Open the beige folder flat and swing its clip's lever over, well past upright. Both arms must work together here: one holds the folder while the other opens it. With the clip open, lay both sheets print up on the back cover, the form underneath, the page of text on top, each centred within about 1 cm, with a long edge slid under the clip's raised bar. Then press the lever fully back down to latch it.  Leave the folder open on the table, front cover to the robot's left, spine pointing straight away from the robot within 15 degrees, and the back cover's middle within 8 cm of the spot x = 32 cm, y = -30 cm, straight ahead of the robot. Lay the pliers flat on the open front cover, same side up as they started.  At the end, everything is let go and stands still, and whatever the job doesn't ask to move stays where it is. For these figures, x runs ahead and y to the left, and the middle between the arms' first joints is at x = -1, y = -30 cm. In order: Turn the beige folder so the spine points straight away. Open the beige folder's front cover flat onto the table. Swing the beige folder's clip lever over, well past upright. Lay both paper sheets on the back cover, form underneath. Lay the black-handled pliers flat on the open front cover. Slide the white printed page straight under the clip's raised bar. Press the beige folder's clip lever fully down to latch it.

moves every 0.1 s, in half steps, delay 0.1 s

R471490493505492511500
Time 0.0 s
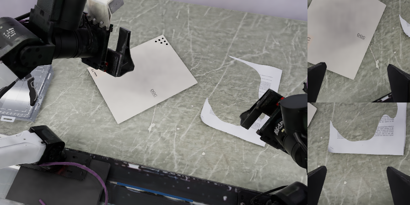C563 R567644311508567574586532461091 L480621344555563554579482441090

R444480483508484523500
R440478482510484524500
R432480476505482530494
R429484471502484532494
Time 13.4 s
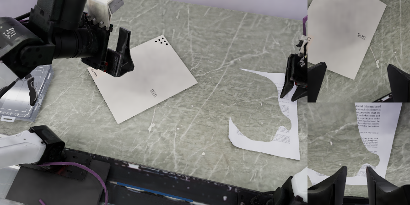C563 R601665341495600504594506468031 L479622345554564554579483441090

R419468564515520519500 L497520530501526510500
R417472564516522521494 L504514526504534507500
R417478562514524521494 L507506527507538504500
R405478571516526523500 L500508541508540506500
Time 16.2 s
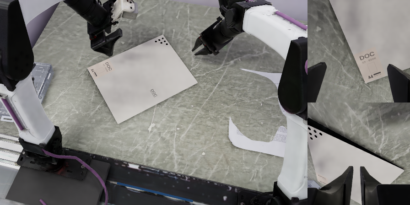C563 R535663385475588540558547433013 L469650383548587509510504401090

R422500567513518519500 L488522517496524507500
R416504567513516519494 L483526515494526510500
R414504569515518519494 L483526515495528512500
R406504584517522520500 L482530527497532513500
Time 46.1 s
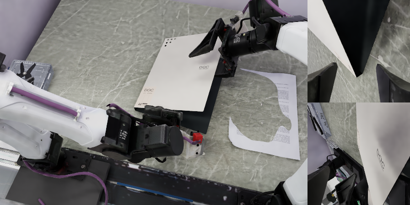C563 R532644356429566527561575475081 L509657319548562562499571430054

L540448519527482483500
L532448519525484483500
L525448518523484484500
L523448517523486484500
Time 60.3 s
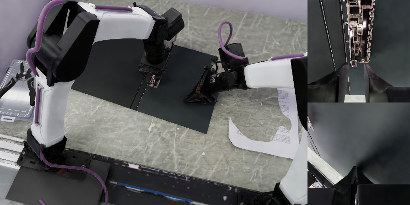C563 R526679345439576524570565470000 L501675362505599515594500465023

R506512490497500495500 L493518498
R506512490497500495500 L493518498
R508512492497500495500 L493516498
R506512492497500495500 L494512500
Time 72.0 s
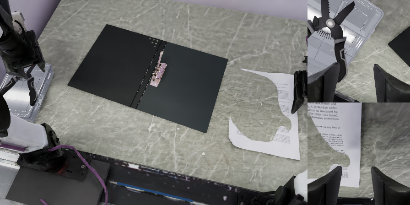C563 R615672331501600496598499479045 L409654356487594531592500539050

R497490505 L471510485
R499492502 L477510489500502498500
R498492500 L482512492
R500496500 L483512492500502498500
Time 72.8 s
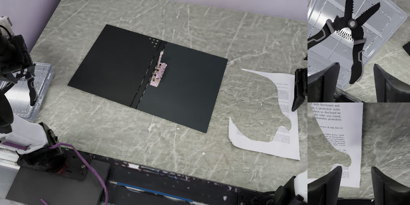C563 R614671332500600499598499479045 L402656354486594529590500543050

L498508499
L500508498
L500508498
L500508500
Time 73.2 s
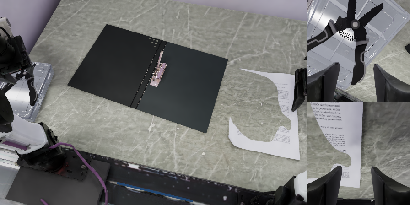C563 R614671332500600499598499478045 L402656353486594530590500543050

L500506500
L500504500
hold
hold
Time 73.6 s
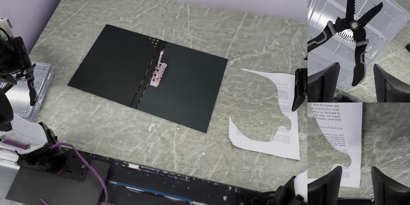C563 R614671332500600499598499478045 L401657353487595530591500541050

hold
hold
R498512499 L506520499
R498522499 L510536498
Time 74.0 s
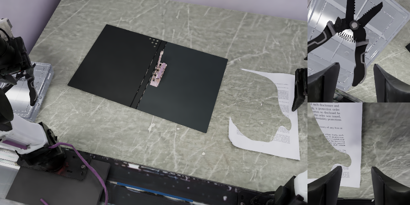C563 R614671332500600499598499478045 L401657353487595530591499541050

R498528499 L512544497
R497538497 L507534504
R494546491 L501522512
R490550486495498503500 L500514515
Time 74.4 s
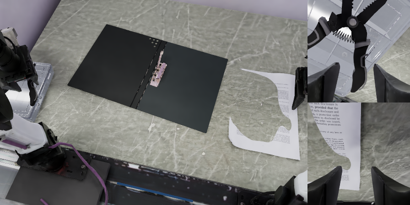C563 R615672334502600502597499478045 L403664351488595528591499541050

R489554482491498504500 L501512512
R489554482491498504500 L502510510
R489552482491498504500 L504510507
R489552480493498504500 L503506505
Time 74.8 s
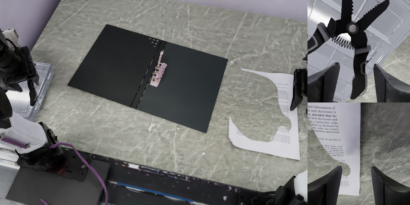C563 R615675334502600502597499478045 L402666352487595529591499541050

R489550480491498504500 L505504505
R489544480493498504500 L505500505
R489538482491498504500 L505500505
R489534480491498504500 L505500505
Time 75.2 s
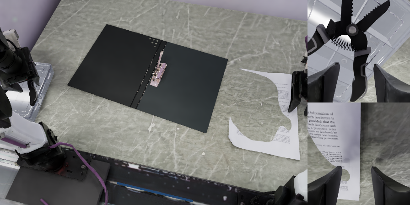C563 R615678334502600502597499478045 L402666352487595530591499541050

R489532480491498504500 L505500503
R489530480491498504500 L505500503
R489530480491498504500
R489526480493498504500
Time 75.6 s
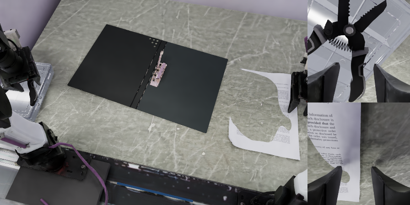C563 R615679333501600501597499478045 L403666353488595530591499541050

R490518486495498503500
R492516485495498503500
R492514485495498503500
R492514485495498503460 L498500499499500502460
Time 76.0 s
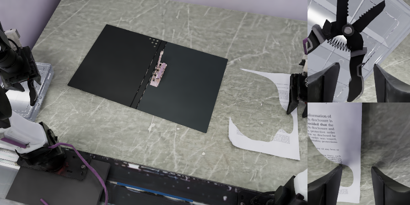C563 R615680333501600501597499478045 L403666353488595530591499541050

R492514485495498503460 L498500500499500502460
R497514486494498500468 L498500500498500500460
R493516489494498501492 L498500499498500500480
R493514489494498501493 L498500499500500500480
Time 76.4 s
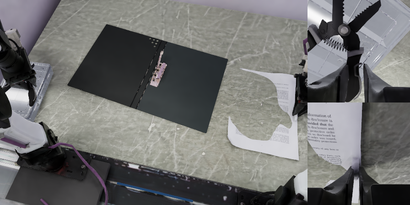C563 R615680333501600501597500478009 L403666353487595530591499541021

R493514489494500501493 L498500500500500500480
R495514489
R495514489
R495514489
R493514489
R493514489
R493514489
R493514489
R493514489
R487484491496500507493 L514486507
R482454492499500513493 L530470511
R476430496501502518493 L539458517
R462406503503502522492 L553456522
R457388517507504521493 L556456525
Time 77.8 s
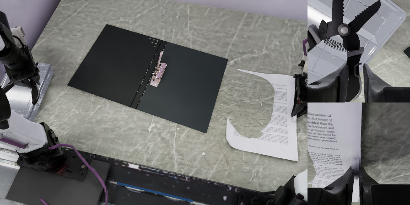C563 R612677332494600498597505478009 L408664355488595529592499539021

R453380524511504520492 L557462523502494501490
R439380528513504519492 L559466522502494501490
R426384527514504521492 L558468525502492501490
R418390525512504522492 L556472525502492501490
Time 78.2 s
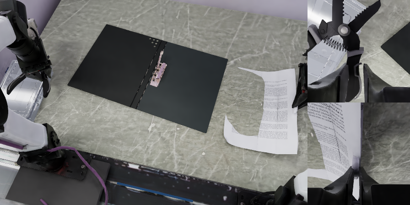C563 R607666335486599501596514476009 L418661359489595529593500537021

R412396528512504522492 L558478525502490501490
R410400529512506522492 L558480525502490501490
R410404529512506522493 L557480523502490501490
R406406530514506523493 L556480525502490501490
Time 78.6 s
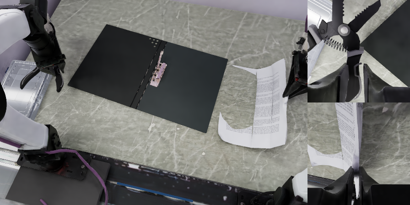C563 R595658339477597503594523475009 L428660363489595528593500537021

R403406533514506523492 L556480527504490501490
R404408535516508523492 L556482525504492501490
R400410538516508523492 L558484525505492503490
R398414538517508525492 L558484527503492503490
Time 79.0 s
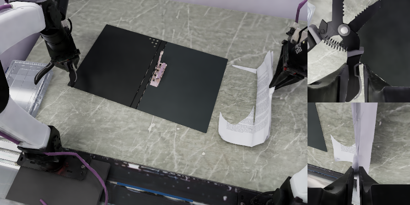C563 R583651344468595505591532473009 L438660367489595528593500538021

R402416535517508525492 L556484527503492503490
R400418536517506525492 L554486528504492501490
R400420538517506525493 L554488526504492501490
R401420539518506524492 L553488524505492503490
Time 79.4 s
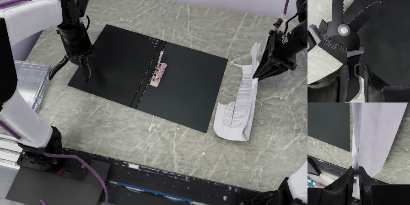C563 R570646348460591508587540472009 L447661371488595528592500538021

R399424540517506527492 L556490527503492503490
R399428542517508527493 L558492527505492503490
R400430546519508526492 L556492525502492501490
R399432548519506526492 L553496524502494501490
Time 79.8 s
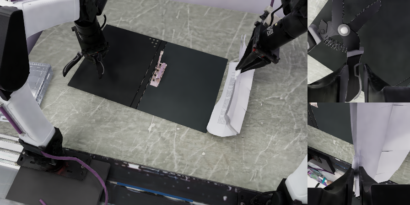C563 R556641351452587511582549471009 L457662375488595528592500539021

R397434551519506526492 L553496524505494503490
R400434552519506526493 L551498524505494503490
R398442553518506529492 L553502522505494503490
R398446553515506527492 L551506524505494503490
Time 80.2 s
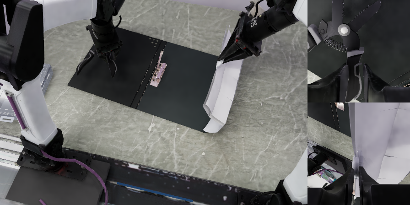C563 R543637356445582516577557472009 L467665379488595528592501539021

R403448549515506527492 L547506523505494503490
R424450542514504523492 L531500517505494503490
R433448537516504521493 L522500515504496501490
R443450535515502519492 L514500513506496500490
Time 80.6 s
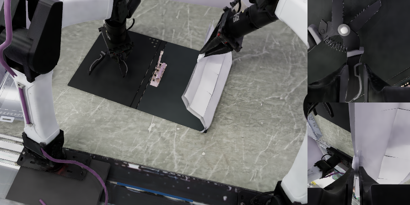C563 R532636360440578518572563470009 L473670381487596527592502540021

R443450535515502519493 L512502516506496500490
R446452532515500517492 L514502515508498500490
R451454527515498517493 L516498515508498500490
R457454525514498515492 L514494515508498500490
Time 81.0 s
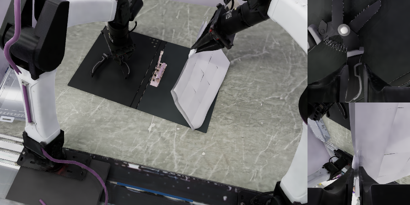C563 R527635363437575520569566469009 L474673381487596526592502540021

R460454522516498515493 L512492514509498502490
R462452522516498513493 L510492514507498502490
R462452520516498513492 L510492514509498502490
R464454519514498513492 L512490516508498500490
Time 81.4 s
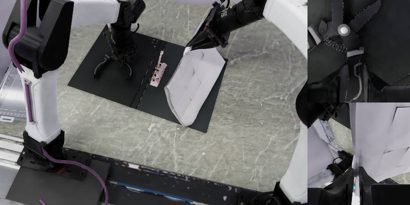C563 R524634364436573522567568469009 L475675382486596526591502540021

R469456518513496511492 L509486512508498500490
R473458517513496511492 L507484511508498500490
R479458514513496509492 L505482511506498500490
R480458511513496509492 L505482511506498500490
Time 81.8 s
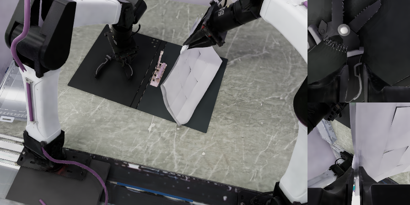C563 R523634365435573522566569469009 L476675382486595527591502541021

R480458511513496509493 L502480510506500500490
R480458511513496509493 L502480508506500500490
R482462509513496509492 L502480508506500500490
R487472505510496506492 L501482506
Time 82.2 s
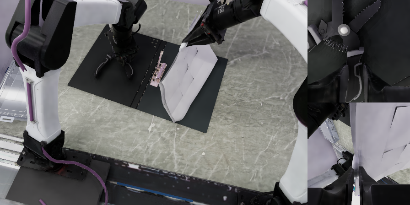C563 R521631366433570524564571472009 L476675383486595527591502541021

R494486501505498503492 L503484505
R500488500 L500486502
R502492500 L500488502
R502496500 L500488502
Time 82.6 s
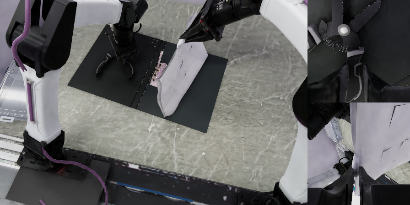C563 R520629367431569524563573474009 L476675383485595528591502541021

R502496500 L500488500
R502496500 L500490500
R502496500 L500492500
R502496500
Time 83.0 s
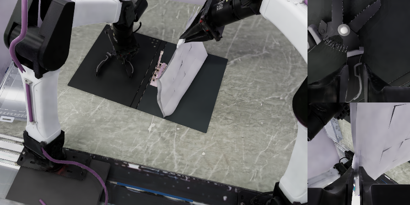C563 R520629367431569525563573474009 L477673384486594530591500541021

R502496500 L497504497
R501498498 L499504496
L500504498
L500504498
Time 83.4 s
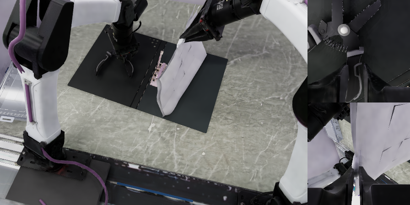C563 R520629367431568525563573474009 L476673384486594530591500541021

L500504498
L500504500
L500504500
L500504500
L500504500
R530504488499500494492 L500512500
R558508477495500487493 L500518500
R562510474495500487492 L500520500
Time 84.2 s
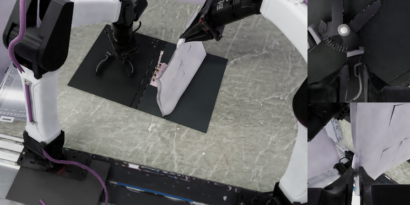C563 R520628366432569524564573475009 L476673383486595530591501541021

R580524467491502482492 L500526500
R590538463490500478492 L498534500
R576544464489500480493 L498536499
R579552462486498479493 L497536495
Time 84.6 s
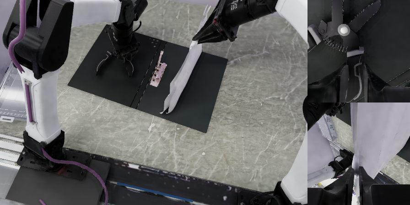C563 R531628363436573525568569473009 L477673385487594531591499541021

R585556460486498477492 L494536491
R573552463486498479493 L493534489495500503490
R579556462486498479492 L493534489495500503490
R580560459488498476492 L493534489495500503490
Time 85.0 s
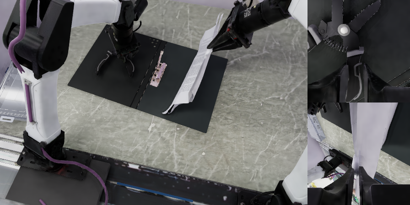C563 R541632360442578523572562471009 L477673385487594532591499541021

R568554460489496480492 L494530491495500503490
R575560461486498479492 L497520495497500503525
R577564460486496477492 L500506500500500500525
R567560463486496479492 L500498502502500500523
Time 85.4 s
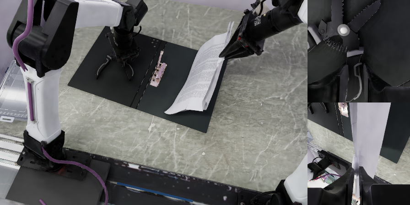C563 R550638356448583521577556470009 L476677383486595529591501541042

R572560459486498477492
R574556459485498475492
R578570456485498473492 L500476494
R579582455483498473493 L502454491
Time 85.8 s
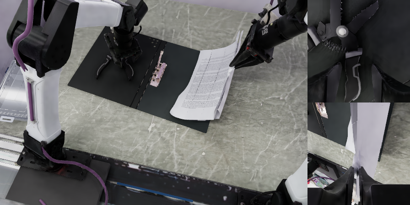C563 R559644353456588518582548468009 L476677384486594530591501541045

R564574461484498477492 L502450491
R558580469486496477493 L503430489
R554586476490496476492 L507410494
R546582478488496478492 L508412500
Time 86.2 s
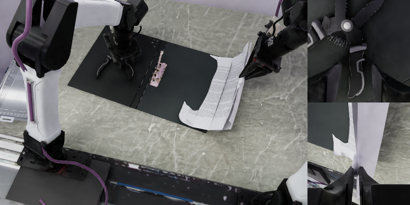C563 R566652349464592514586538466009 L476674382484595527591503541045

R546592478486498477492 L506426500505498497500
R543590483488498478492 L504450499
R541600482486500479492 L501466496
R532588480483500484492 L503470497
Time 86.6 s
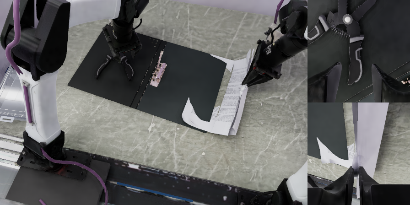C563 R570660347472595513589531467009 L476669382485595528591502541045

R527582483483500484492 L504470501
R523576486484500485492 L505470503
R523578484484500485492 L505470505
R521580484484500485492 L505476505
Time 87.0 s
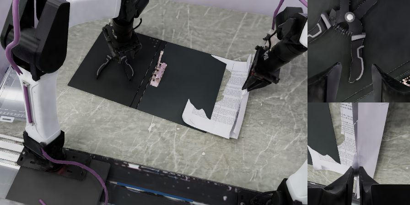C563 R571664347475596512590527466009 L477667382485595528591502541045

R521582484484500485492 L503484503
R521584484484500485492 L500496500
R519588485484500485492
R519588485486500485492 L500506498
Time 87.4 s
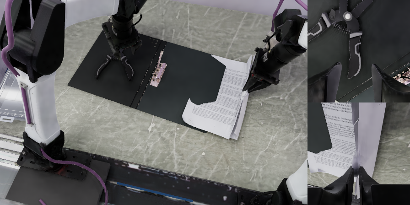C563 R572666347478597511591525465009 L477664382486594530591501541045

R517588485486500485492 L500506498
R513582486486500487492 L500506498
R511576487485500489492 L500504498
R511574487485500489492 L500506498
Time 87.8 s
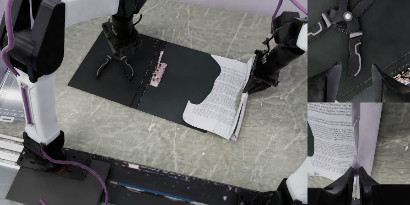C563 R573668347479597510591523465009 L477664382486594530591501541045

R511574487485500489492 L500504500
R511574487485500489492 L500504498
R511572487485500489492 L500504498
R511572487487500489492 L500504498
R511572487487500489492 L500504500
R513572486487500489492 L500504500
R511572487485500489492 L498504499
R513572486485500489492 L500504500
R513572486487500489492 L498504500
R513572486485500489492 L498504499
R513572486485500489492 L500504500
R513572486485500489492 L500504500
R513572486487500489492 L500504500
R511572487487500489492 L500504500
R513572486485500489492 L500504500
R513572486485500489492 L498504500
R513572486487500489492 L500504500
R513572486485500489492 L500504500
R513572486485500489492
R513572486485500489492
R513572486485500489492
R513572486485500489492
R513572486485500489492
R513572486485500489492
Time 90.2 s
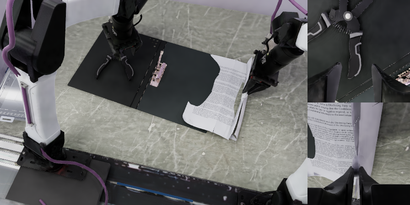C563 R573668347479597510591523465009 L477665382486595529591501541045

R513572486485500489492
R488544495485500489492
R464516505485500489492
R470504503485500489492
R483496498486502493492
R517506479484504496492
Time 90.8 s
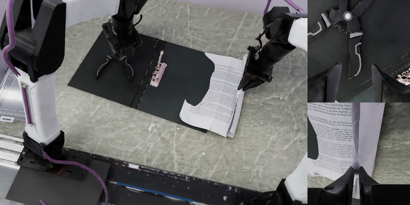C563 R567665350482598512593521469009 L477665382486595529591501541045

R541516467483506496492
R555528464484506496492
R560536460484504496492
R557546457486500495492
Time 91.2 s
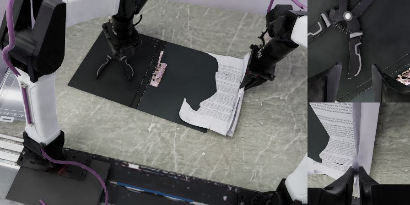C563 R572666348482598509591520465009 L477665382486595529591501541045

R549550459488498495492
R539546467491496496492
R539550467490496494492
R539554467488496493492
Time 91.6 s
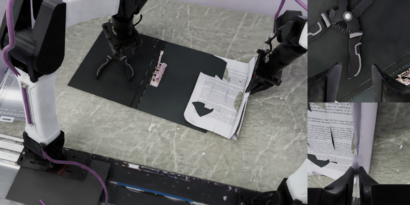C563 R575667347479597510591523464009 L477665382486595529591501541045

R543558466487496491492
R545564466484496487492
R545564466484496485492
R547568465483496484492
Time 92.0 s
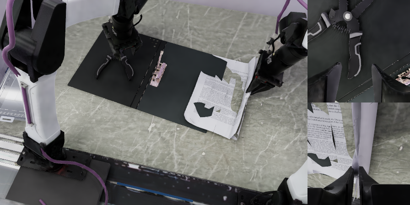C563 R576667346477597512590526465009 L477665382486594529591501541045

R548574463483498484492
R550576463483498484492
R550574463483498482492
R548574463481496480492
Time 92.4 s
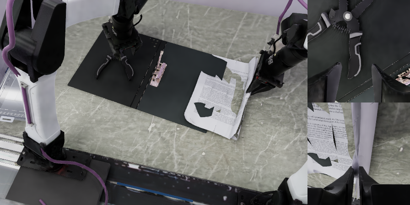C563 R576667346475596513589528465009 L477665382486594529591501541045

R548574463480496478492
R548574463480496478492
R548574463480496478492
R548574463480496478492
R548574463480496478493
R548574463480496478492
R541534467482496486492
R531496469486496493492
R518460475492496508492
R503426481498498523492
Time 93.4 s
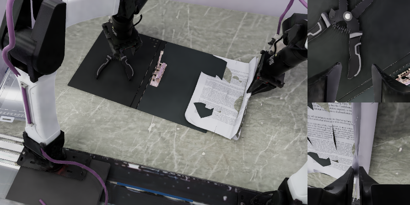C563 R577666346474596512590528466009 L477665382486594529591501541045

R489408490505498536493
R472402495510496547493
R473430490511494553493
R478462485510494557493
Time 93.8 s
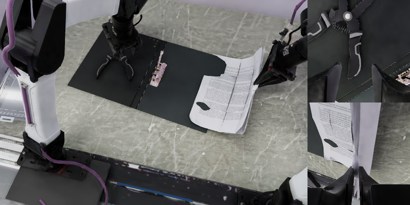C563 R576653347460589519584545468009 L477665382486594529591501541045

R499504478507496552493
R512534472505496546493
R521568468502494532492
R526586471500494523493
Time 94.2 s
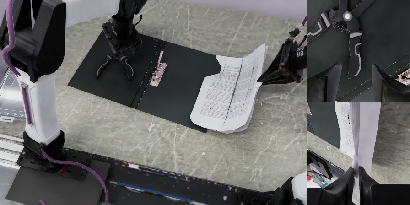C563 R579652345444579525573562471009 L477665382486594529591501541045

R515576480498494515493
R515584480495494512492
R514582480494494510493
R514576480494496510493
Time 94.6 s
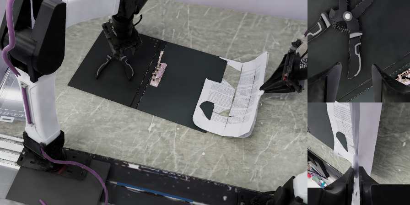C563 R582660344441577526572564474009 L477665382486594529591501541045

R511578479492498508493
R507570478491498504493
R505566478490498502493
R503558479488498503492
